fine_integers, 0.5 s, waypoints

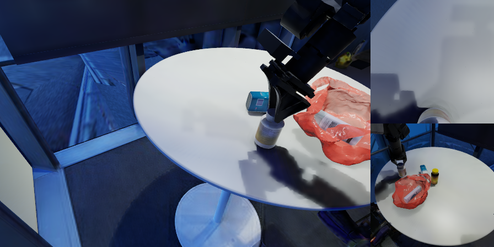R 489 131 95, 25 42 -87, 86 -52 -1, 36. Camera 280 522 371, 65 -42 -64, -52 -86 4
48920,13111,9480,-24562,-13839,-6324,3605

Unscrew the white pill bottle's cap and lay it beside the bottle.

49590,13610,11157,-23438,-15234,-6235,0
